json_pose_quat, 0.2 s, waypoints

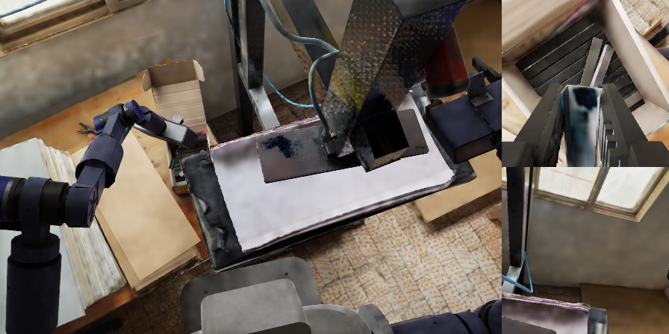R 414 -411 676, 93 1 -36, 13 -94 31, 82. L 615 104 189, 12 -23 -97, -55 -83 12, 13. Camera 122 -1 1273, 32 -7 -94, -21 -98 0
{"right": {"position": [0.414, -0.411, 0.676], "rotation": [0.093, 0.811, 0.141, 0.560], "gripper": 0.082}, "left": {"position": [0.615, 0.104, 0.189], "rotation": [0.092, 0.952, -0.278, 0.091], "gripper": 0.013}}

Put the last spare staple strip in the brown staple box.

{"right": {"position": [0.414, -0.412, 0.676]}, "left": {"position": [0.621, 0.095, 0.145], "rotation": [0.087, 0.952, -0.278, 0.093], "gripper": 0.000}}
